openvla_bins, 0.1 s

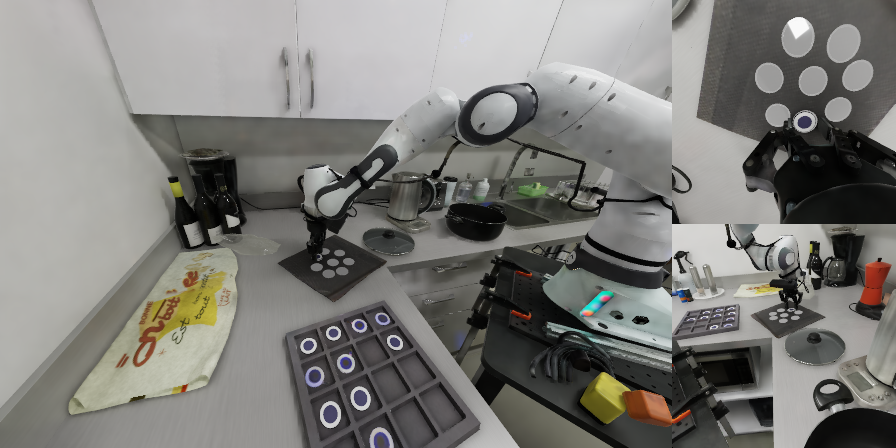R -73 120 814, -3 89 46, -32 43 -85, 50. Camera 498, 2 -89 -46

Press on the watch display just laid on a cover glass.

128 127 127 128 128 128 142
